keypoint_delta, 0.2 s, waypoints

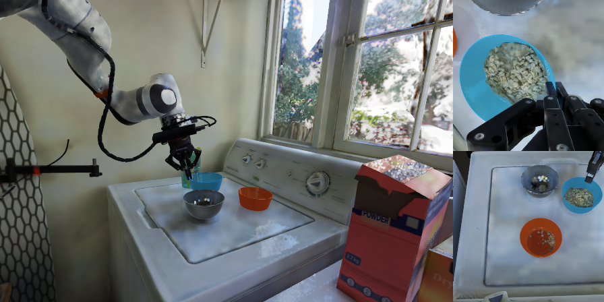R -116 231 784, 30 95 3, -95 30 -3, 3. Camera 326, 1 17 99, 100 -6 0

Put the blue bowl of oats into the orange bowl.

R544469491488504498496500498
